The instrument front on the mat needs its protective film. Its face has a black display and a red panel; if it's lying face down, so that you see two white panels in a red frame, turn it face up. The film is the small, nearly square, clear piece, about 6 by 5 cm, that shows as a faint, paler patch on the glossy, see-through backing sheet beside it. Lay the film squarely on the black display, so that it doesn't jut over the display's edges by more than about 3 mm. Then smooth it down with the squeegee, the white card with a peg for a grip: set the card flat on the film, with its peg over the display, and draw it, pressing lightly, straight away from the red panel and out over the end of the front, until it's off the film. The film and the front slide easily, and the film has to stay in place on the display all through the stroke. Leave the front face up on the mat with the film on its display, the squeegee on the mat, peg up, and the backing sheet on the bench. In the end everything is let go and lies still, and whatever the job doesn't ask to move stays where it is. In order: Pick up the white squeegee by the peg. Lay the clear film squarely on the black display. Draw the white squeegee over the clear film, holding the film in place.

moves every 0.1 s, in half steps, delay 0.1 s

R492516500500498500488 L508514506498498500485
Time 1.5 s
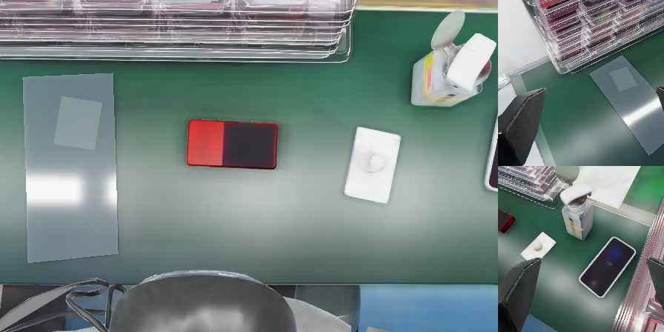C587 R586652256461561570589506545082e576639193 L412653259539558571588500452082e420645195

R482532501500498500488 L517526509494496502485
R460566502500494498493 L541554520488492503491
R440590503498490498500e480536469 L558576529484488505500
R420608509498486498500e478542471 L572598534480486505500
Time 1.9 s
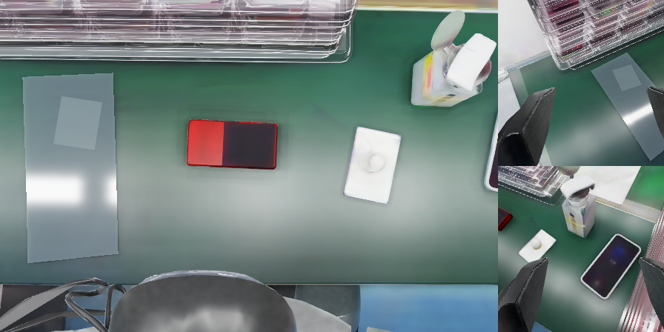C587 R582662256462561570589505545070e574644190 L416661262533562571591500459067e420648195

R409614513498482498500 L578608536476484505500
R399614520498474496500 L580616533472482506500e492532539
R395612520496468492500 L582620531470482506500e489532555
R391606522493452488500 L582622527468484506500
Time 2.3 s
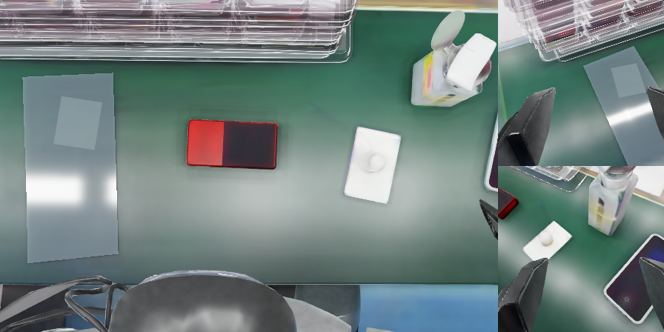C587 R566681259454562564583504555070e572652190 L428679270521571567596500471067e420655201

R387600523493440488500 L584624525468484506500
R389588524491436486500 L579620517468486506500
R393582522489440487500 L573616514468486506500
R417564513489454489500 L555588509476488503500
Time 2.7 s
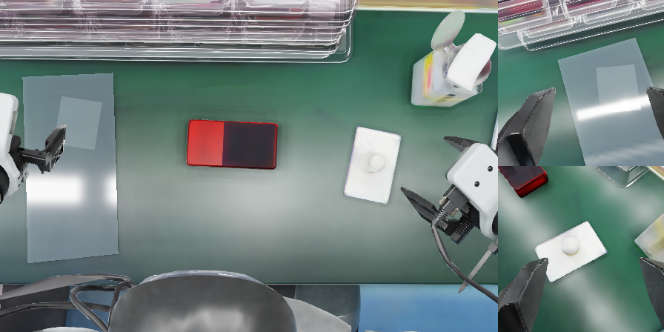C587 R549694265441567546562501578070e575657198 L440695277512579560598500480067e419661212

R438548504492466492500 L542568502480492503500
R468530494492482496500 L522538495488496503500
R486514495496490496500 L512514497
R496504494 L506502500
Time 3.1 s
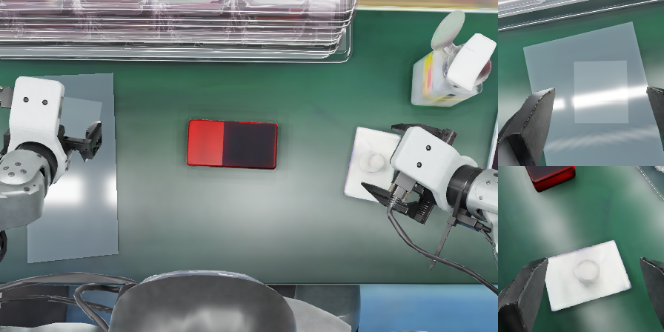C587 R540702266437571532547502588070e576660208 L445706277507585552599501486067e421666220

R496500500 L506498504
R494498500 L506496504
R494498500 L504494506
R496498500 L504494504
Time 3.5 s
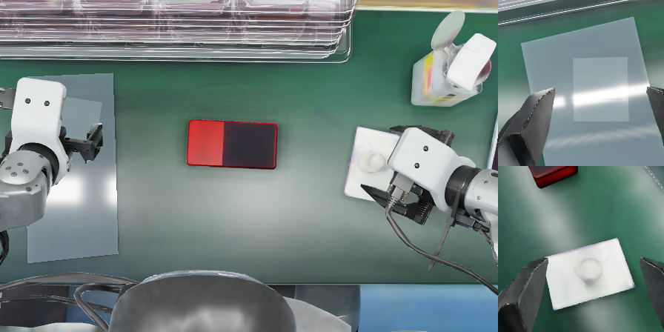C587 R540702266437571531546502589070e576660208 L446706277507585552599501486067e422666220

R496498500 L504496502
hold
hold
hold
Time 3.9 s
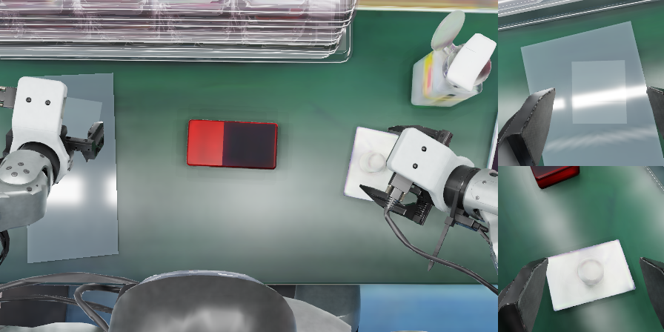C587 R539702266437571531545502589070e576660208 L446705278507585552599501485067e422666220

hold
R500514500500500500475 L500514500
R500530500500500500475 L500528498
R500540500500502502487 L496536500
R500542498 L494534500
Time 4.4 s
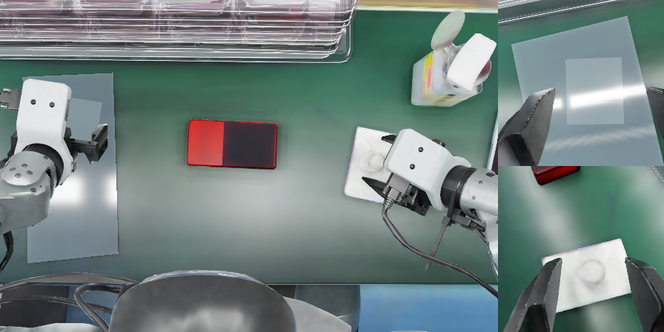C587 R539705266437571531545502589047e576661208 L447708277509585552599499485067e422667220

R500534498 L494528502
R500528500 L494524502
R500516500500500500460 L496516502500498502479
R500508500500500500460 L496508500500498502479
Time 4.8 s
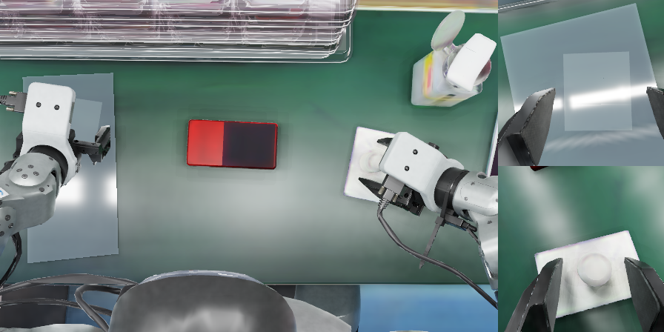C587 R539711266437571531545502589032e575663208 L447713277508585552599500485057e423669218

R500504498500502500468 L496504500500498500489
R500502498500502500475 L496502500
R500502498500502502475 L496502500
R500502500500502502475 L496504500
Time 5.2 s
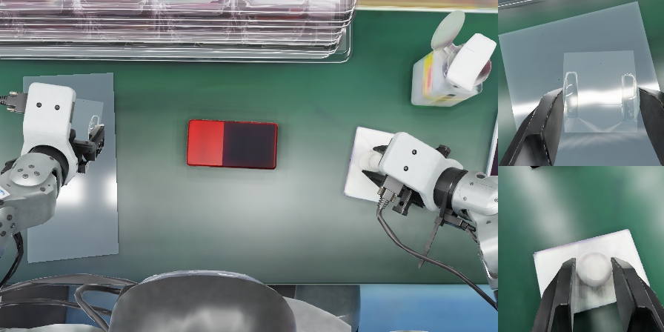C587 R539711266437571531545501589025e574664208 L447713277508585552599499485051e423670218

L496504500500498502506
hold
hold
hold
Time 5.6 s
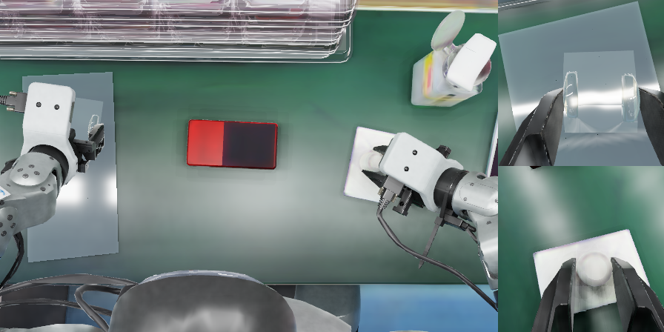C587 R539711266437571531545501589025e574664208 L447713278508585553599500486051e424670218

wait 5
L500494498
L500486498
L508462498
L518440499
L540440500502524496500
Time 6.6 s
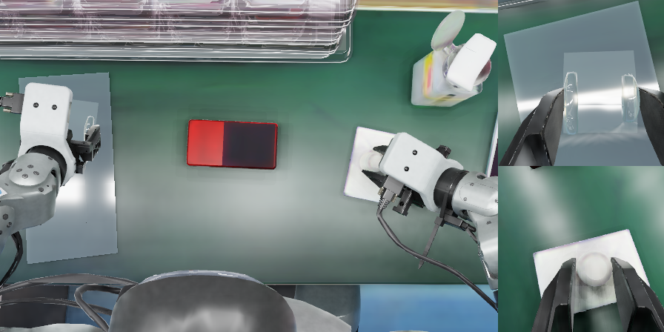C587 R539711266437571531545501589025e574664208 L446710277505586552599502488051e423669219

L556454495502546496500
L572472490502560496500
L581488487500564498500
L584494489500566500500
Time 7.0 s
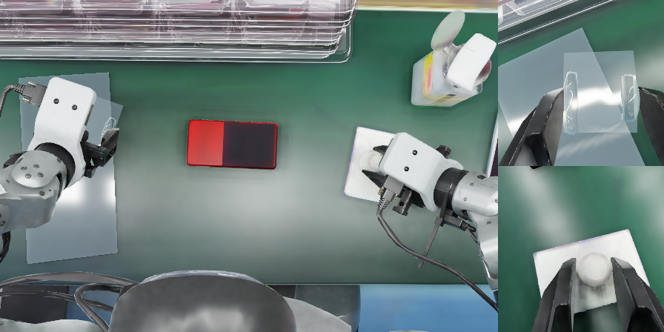C587 R539711266437571531545501589025e574664208 L455703276520585549593500463051e422666224

L585500485500566500500e505484548
L583502483498566502500e505480548
L585502483498566500500
L587502481498566498500
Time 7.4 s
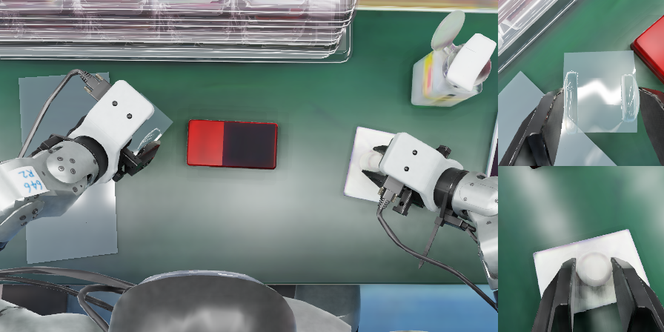C587 R539711266437571531545501589025e574664208 L470703275536585538571501430051e424664233

L583504479498566500500
L583502481500566500500
L581504483500566500500
L577506484498564500500
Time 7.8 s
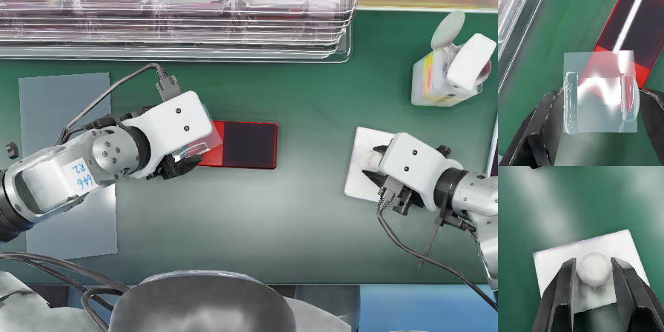C587 R539711266437571531545501589025e574664208 L485703273549585520538500407051e429663243

L575504486500564500500
L559504489500554500500
L542506492500546500500
L530512494500528500500
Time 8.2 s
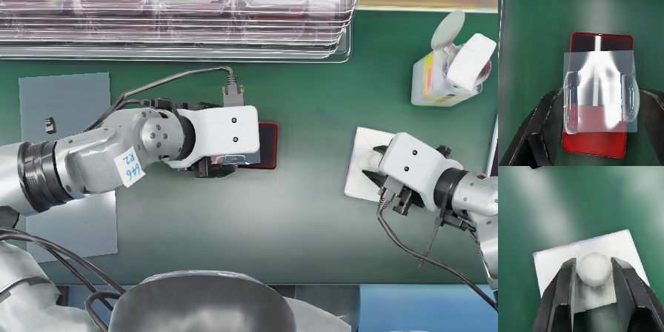C587 R539711266437571531545501589025e574664208 L497704270552585501503500400051e436660252

L526514498502514498500
L518506501
L510498505
L506492506
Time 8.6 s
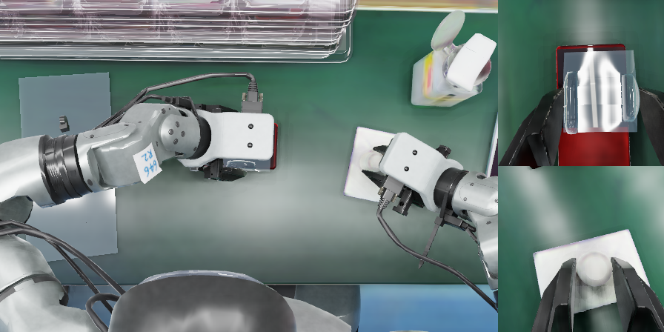C587 R539711266437571531545501589025e574664208 L500708269552586496495498400051e438661254

L506490506
L506488504
L506488504
L506490504
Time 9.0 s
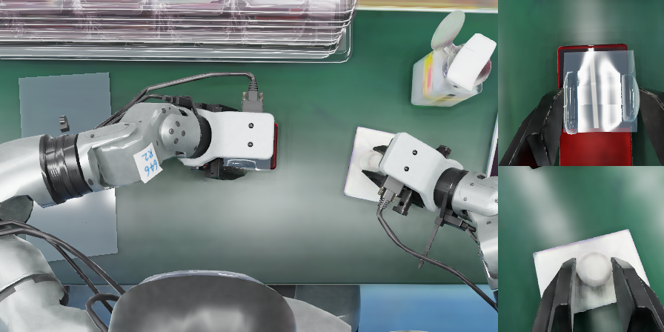C587 R539711266437571531545501589025e574664208 L500708269552585496495499400051e438661254

L504492502
L504494500
L502496500
hold
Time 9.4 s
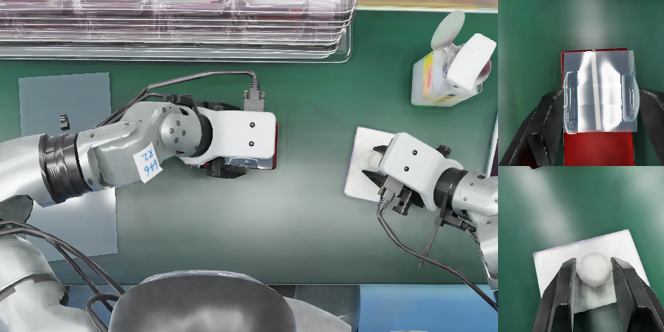C587 R539711266437571531545501589025e574664208 L501707270553585497494500400051e439661254

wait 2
L500502502
L500506504
L500510504
L500514502
L498510500
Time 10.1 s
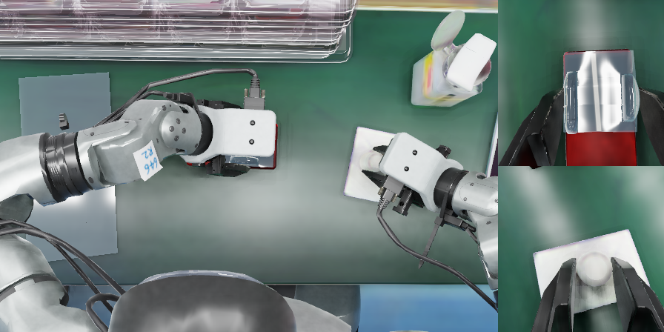C587 R539711266437571531545501589025e574664208 L501707270553585497494500400051e439661254

L498508498
L498504498
L498504498
L498504498
L498504498
L498504498
hold
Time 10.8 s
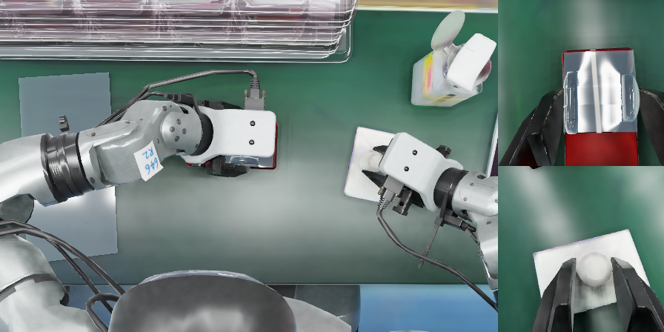C587 R539711266437571531545501589025e574664208 L501708270553585497494500400051e439661254

hold
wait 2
L500500500500500500516
L500500500500500500516
L500500500500500500510
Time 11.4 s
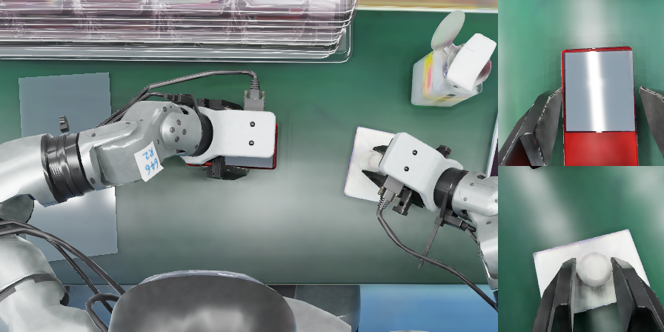C587 R539711266437571531545501589025e574664208 L501708270553585497494500400060e439661254

hold
hold
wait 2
R500486498 L500486500
R500470498 L500472500
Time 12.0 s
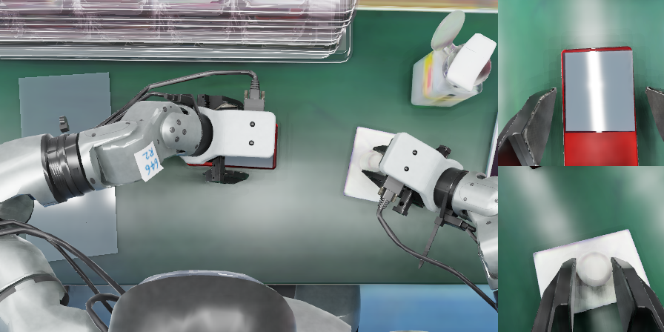C587 R539711266437571531546501589025e574664209 L501708270553585497494500400066e438661254

R470452504498492500490 L498462502500500494500
R437440512500486502490 L496462500497500490500
R407458513500480500490 L492474500496500470500
R394484506496476500490 L494482498495500454500
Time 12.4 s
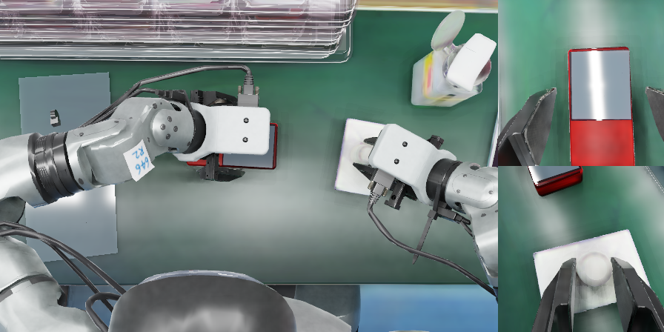C587 R533703268436571530541499591025e575663212 L500703270555583497495500400066e436660252

R414500501494480500490 L490488503499500444500
R440508495492486498490 L493484510505500442500
R472508494494492498490 L493486512505500452460
R488504495 L495484514506500464460
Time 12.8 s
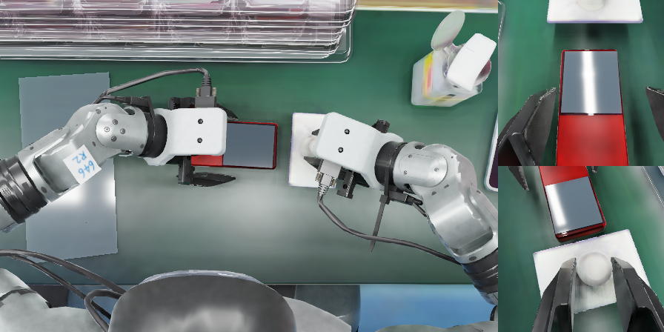C587 R519702270432571521531502595025e573666222 L497704269577563495496497400059e428663242

R498500496 L499486512505500480471
L498490508504498492490
L500494504
hold
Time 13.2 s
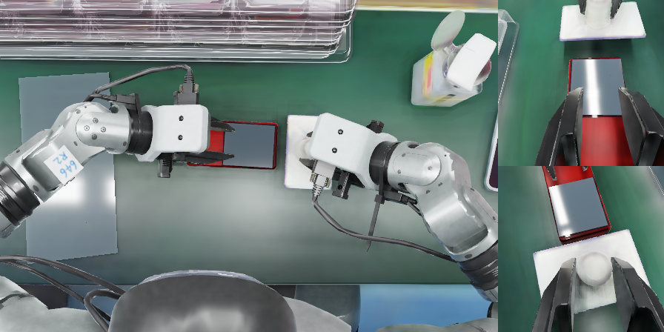C587 R518702269433571520530502595025e572667224 L496702270584554496495500400024e427664239

hold
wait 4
R482500505 L500512500498502498500
R462502508 L498524500
R440506507500502500490 L498528502
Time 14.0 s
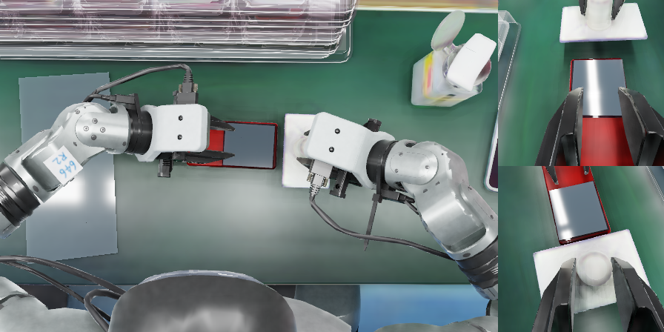C587 R516701270432571520530501595025e571668225 L496703271585553497496500400024e427665239

R430512504498504498490 L498526500
R442516501 L498520498
R458520500 L498518498
R480520499 L498516498
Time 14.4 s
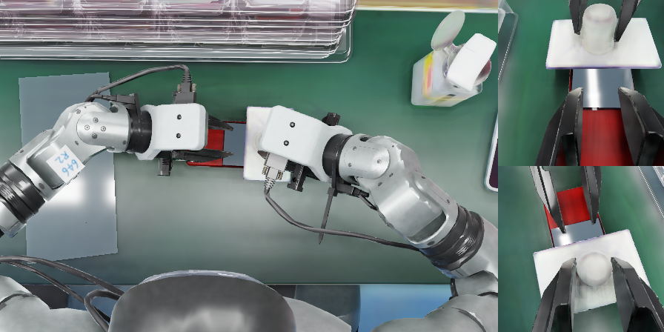C587 R504703271433571521531501595025e565673232 L496707271585553497496499400024e428667239

R492518500 L498516496
R498518498 L500512496
R496514498 L502506496
R496510496 L500506496
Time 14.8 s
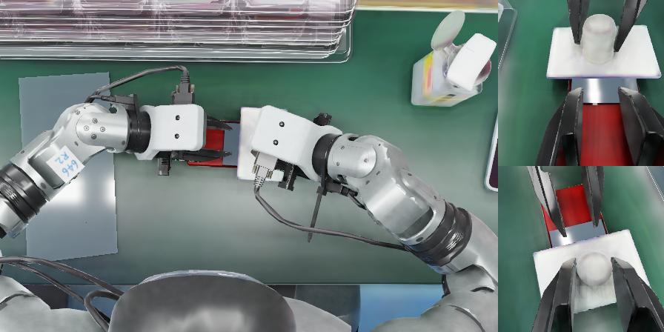C587 R503705272434572521531501595025e563674233 L495708271585552497496500400024e429667239

R496506498 L500506496
R496506496 L500506496
R498506496 L500506496
R498506496 L500506496
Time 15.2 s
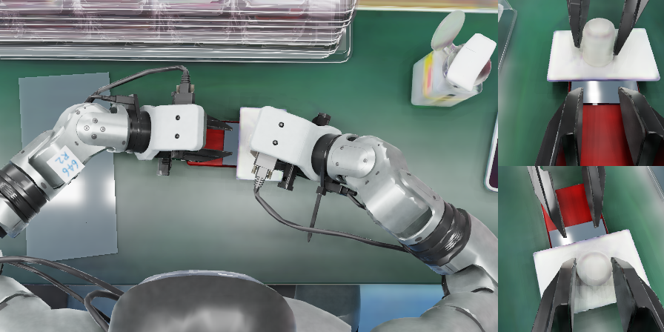C587 R503705272433572521531501595025e563674232 L495708271585552497496500400024e429668239

R498506496 L500506496
R498506496 L500504496
R498504496 L500504496
R498504496 L500504496
R498504496 L500504496
R498504496 L500504496
R498504496 L500504498
R498504496 L500504498
R498504496 L500504498
R498504496 L500504498
R498504496 L500504498
R508504496 L500504496
R518504495 L500504496
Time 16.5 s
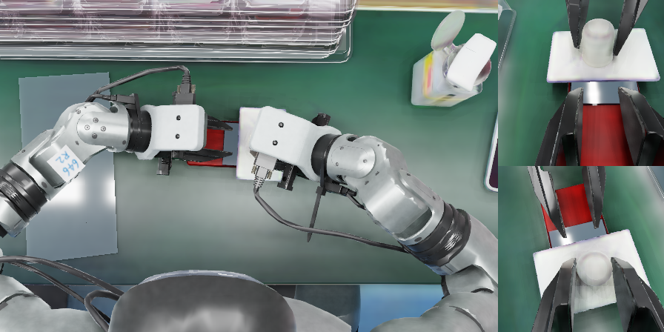C587 R503705272433571521531501595025e564674232 L496708271585552496495500400024e429668239

R526504495 L500504498
R534504496 L498504498
R536504496 L496504500
R536506498 L496502500
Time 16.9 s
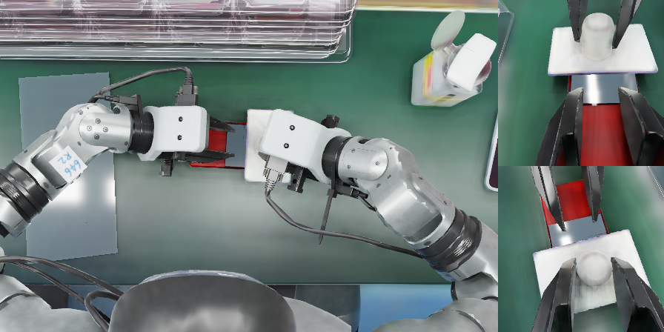C587 R506705271432570521530500595025e566673230 L496708271585552496495500400024e429668239

R536506498 L496502500
R538504500 L496502500
R538504498 L496502500
R538504498 L496502500
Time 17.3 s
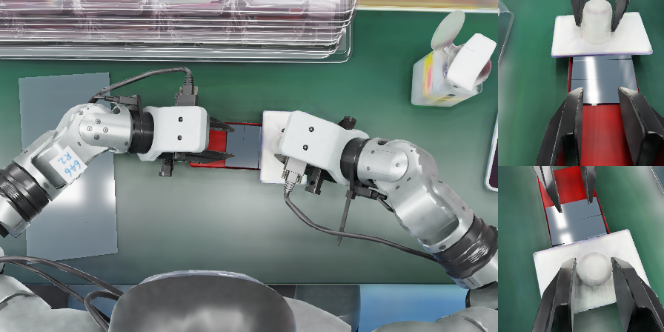C587 R511705271432570521530501595025e569671227 L496708271585552496495500400024e429668239

R538504498 L496502500
R542504500 L496502500
R538516500
R526520500
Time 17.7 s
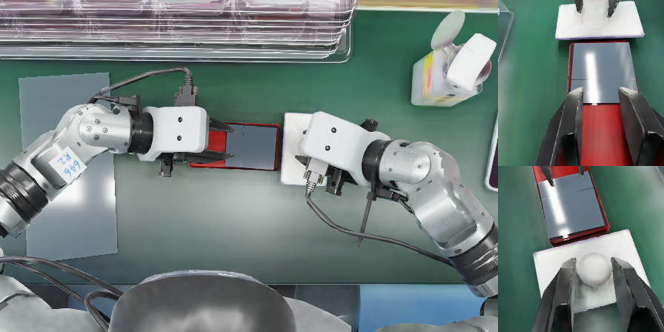C587 R519707270434572521532502595025e571668223 L496708271585552496495500400024e429668239

R514520503
R506520502
R500512500
R500506498
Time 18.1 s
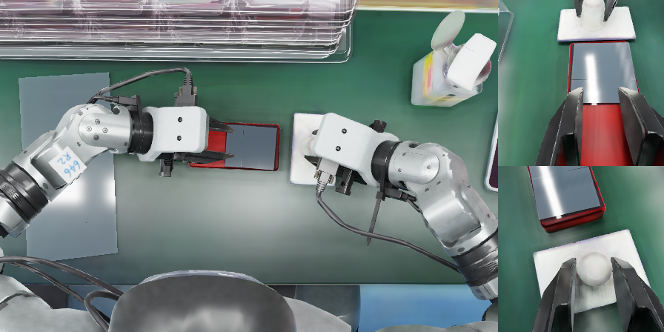C587 R520710271433571522532501595025e572668222 L496708271585552496495500400024e429668239

hold
hold
hold
hold
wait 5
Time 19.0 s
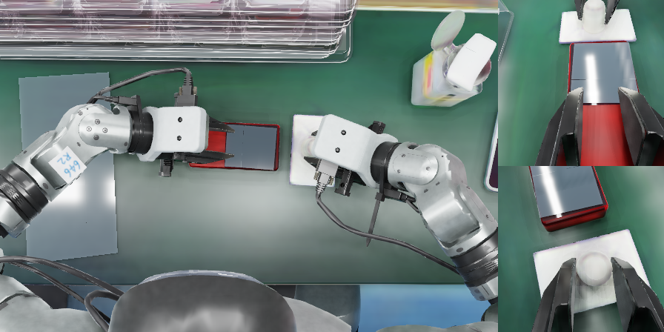C587 R520711270433571521532501595025e571669222 L496708271585552496495500400024e429668239

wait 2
R500500502500502500525 L498498502
R500500500500502500525 L498494502
R500500500500502500520 L500492502
L502488502
R500492500 L504484502
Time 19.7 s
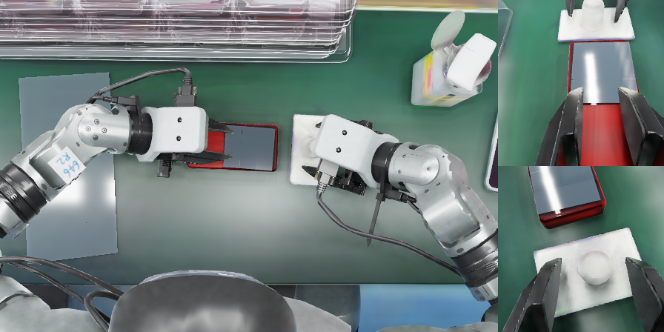C587 R520711270434572522532501595048e572668221 L495708271584554495495499400023e429667239

R502486500 L506482504
R506472498 L508478506
R510462495 L510476505502500494500
R515452489 L510470505504500492500
